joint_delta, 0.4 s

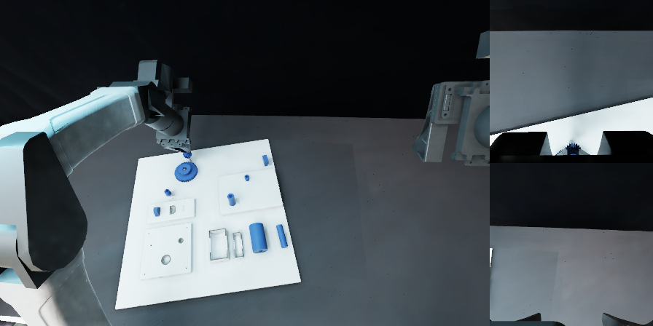R joints 0 73 72 -41 0 0, 342 -253 233, 74 -1 -67, -1 -100 0, 73. L joints -1 120 94 -37 0 0, 468 242 61, 46 -1 -89, -2 -100 0, 12. Camera 90 9 561, 56 12 -82, 7 -99 -9

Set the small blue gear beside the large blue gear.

R500500500500500500501 L499515502498499516488
